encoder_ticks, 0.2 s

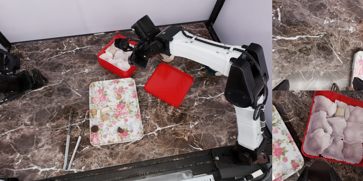R joints 39 124 106 -39 -5 -23, 436 -59 123, 39 40 -83, 85 -51 15, 30. L joints -7 86 65 -41 8 -21, 359 331 141, 44 -21 -88, 14 -95 29, 95. Camera -35 4 716, 48 -8 -88, -16 -99 0
2494,3457,3259,1606,1988,1781,30,1967,3025,2789,1581,2141,1804,95

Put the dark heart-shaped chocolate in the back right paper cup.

2442,3571,3435,1555,2035,1851,0,1967,3025,2789,1581,2141,1804,95
